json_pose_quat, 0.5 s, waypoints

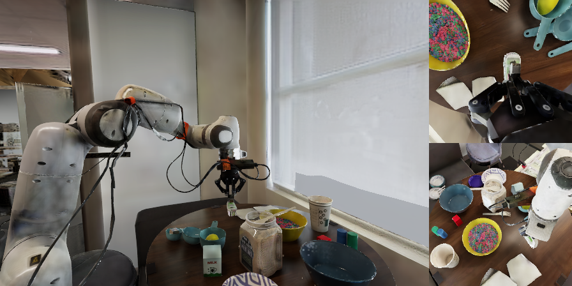R 597 182 116, 2 -2 -100, -91 41 -3, 13. Camera 158 -562 416, 44 89 -7, 90 -44 -2
{"arm": {"position": [0.597, 0.182, 0.116], "rotation": [0.005, -0.542, 0.840, -0.013], "gripper": 0.013}}

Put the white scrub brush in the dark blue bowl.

{"arm": {"position": [0.669, -0.002, 0.158], "rotation": [0.006, -0.618, 0.787, 0.004], "gripper": 0.000}}
